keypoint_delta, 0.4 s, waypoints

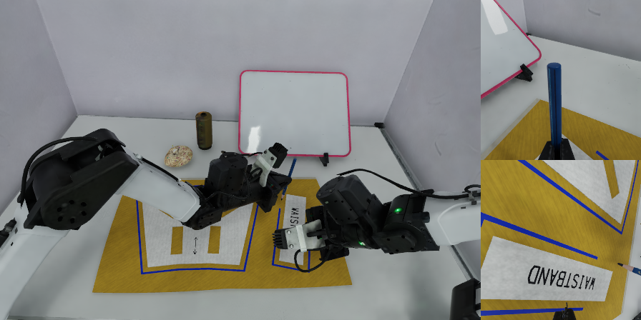R 161 543 405, -38 75 54, -17 -63 76, 0. L 128 511 530, 83 18 52, 53 0 -85, 6. Camera 620, 2 65 76, 100 -4 0

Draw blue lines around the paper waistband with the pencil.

R470539469505471542504465535 L501507495496504506502503496
